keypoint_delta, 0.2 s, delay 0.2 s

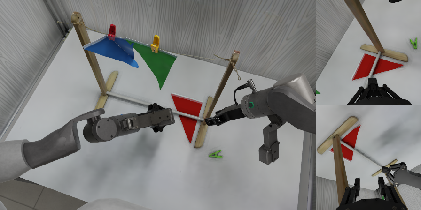R 161 637 238, -40 90 17, -78 -24 -57, 38. L 36 723 279, 73 57 38, 21 34 -92, 0. Camera 897, 0 92 40, 100 0 0

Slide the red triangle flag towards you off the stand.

R505524500502501503504504485 L511513504495504500493507501
